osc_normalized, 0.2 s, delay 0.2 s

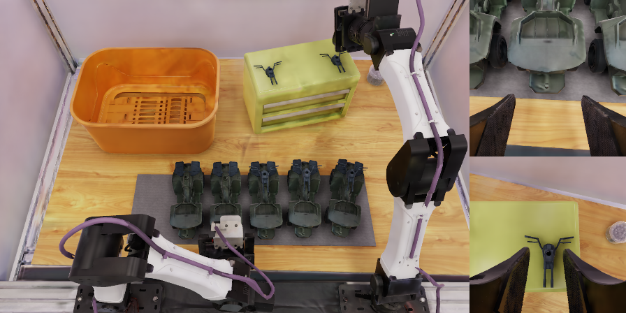R 568 -231 285, 84 19 -51, 22 -98 0, 34. L 123 54 62, 91 3 -41, 4 -100 -1, 68. Camera -183 21 969, 51 2 -86, 1 -100 -1

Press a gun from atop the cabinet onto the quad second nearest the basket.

[0.024, -0.002, -0.024, -0.007, 0.030, -0.002, 0.17, 0.000, 0.000, 0.000, 0.000, 0.000, 0.000, -0.62]
